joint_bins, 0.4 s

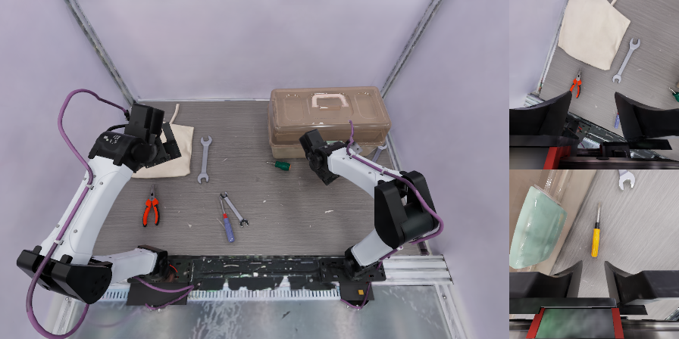R joints 22 93 60 -42 38 78, 327 -256 73, 41 -50 -77, -85 -52 -11, 48. L joints -16 72 79 -64 -28 -31, 282 294 248, 59 31 -75, 42 -91 -5, 90. Camera -112 -5 864, 49 1 -87, 0 -100 -1

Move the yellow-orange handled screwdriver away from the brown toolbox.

131 136 129 128 136 136 134 128 128 128 128 128 128 255
